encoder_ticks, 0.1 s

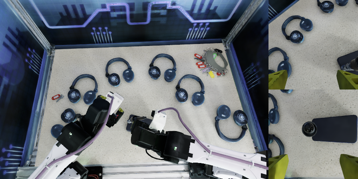R joints 72 85 75 -54 23 89, 174 5 196, 49 27 -83, -26 -86 -44, 68. L joints -38 62 60 -42 -12 8, 270 137 235, 68 -27 -69, -56 -79 -25, 68. Camera 38 42 917, 40 0 -92, -4 -100 -1
2863,3013,2906,1433,2305,3058,68,1614,2756,2733,1571,1913,2141,68

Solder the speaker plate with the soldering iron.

2830,3050,2883,1513,2306,3022,44,1614,2756,2733,1571,1913,2141,69
